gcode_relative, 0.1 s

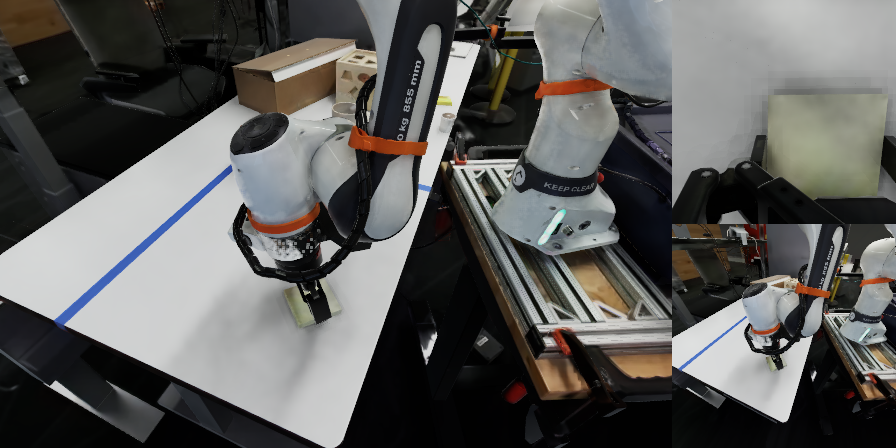R 428 134 5, -13 -5 -99, -37 93 0, 84. Camera 404 509 535, -3 -73 -68, -100 4 1

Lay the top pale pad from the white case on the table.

G91 G1 X-0.4 Y-2.9 Z3.8 A0.0 B0.0 C0.0 S88.2
